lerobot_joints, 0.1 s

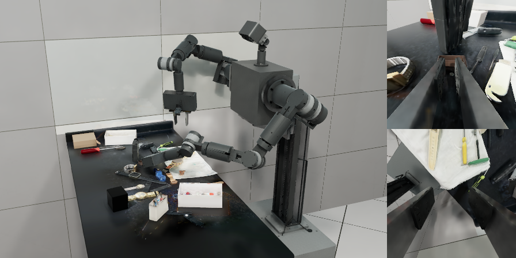R joints 18 99 143 51 -51 83 -7, 357 -132 153, -9 -14 -99, 82 -58 0, 50. L joints -125 -94 142 -66 -56 32 35, 562 -26 22, 37 -82 -43, -91 -41 -1, 12. Camera 946 1680 811, -32 -88 -34, -94 34 0
{"right_j1.pos": 17.5, "right_j2.pos": 98.9, "right_j3.pos": 142.7, "right_j4.pos": 50.9, "right_j5.pos": -51.1, "right_j6.pos": 82.8, "right_j7.pos": -6.7, "right_grip.pos": 58, "left_j1.pos": -125.2, "left_j2.pos": -93.6, "left_j3.pos": 142.5, "left_j4.pos": -66.3, "left_j5.pos": -56.0, "left_j6.pos": 32.2, "left_j7.pos": 34.9, "left_grip.pos": 14}

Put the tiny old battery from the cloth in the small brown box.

{"right_j1.pos": 17.3, "right_j2.pos": 98.9, "right_j3.pos": 142.5, "right_j4.pos": 51.0, "right_j5.pos": -51.1, "right_j6.pos": 82.6, "right_j7.pos": -6.5, "right_grip.pos": 59, "left_j1.pos": -125.2, "left_j2.pos": -93.7, "left_j3.pos": 142.4, "left_j4.pos": -65.7, "left_j5.pos": -56.5, "left_j6.pos": 32.1, "left_j7.pos": 35.6, "left_grip.pos": 15}
